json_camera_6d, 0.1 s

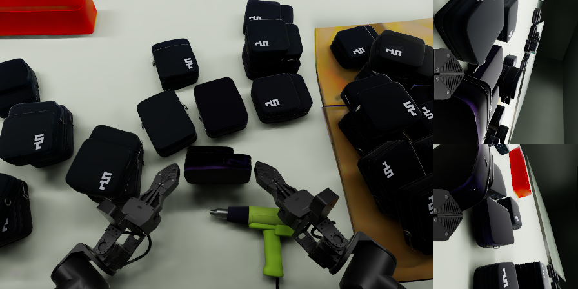R 116 64 725, -54 -63 56, 84 -34 43, 0. L -114 68 724, 49 -73 47, 86 31 -41, 0. Camera 779, 0 -39 -92
{"right": {"position": [0.116, 0.064, 0.725], "rotation": [0.078, -0.704, -0.706, 0.838, -0.337, 0.429], "gripper": 0.000}, "left": {"position": [-0.114, 0.068, 0.724], "rotation": [-0.154, -0.607, -0.779, 0.856, 0.311, -0.412], "gripper": 0.000}}

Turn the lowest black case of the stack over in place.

{"right": {"position": [0.103, 0.072, 0.723], "rotation": [0.083, -0.706, -0.703, 0.839, -0.331, 0.431], "gripper": 0.000}, "left": {"position": [-0.101, 0.075, 0.721], "rotation": [-0.157, -0.610, -0.777, 0.855, 0.310, -0.416], "gripper": 0.000}}
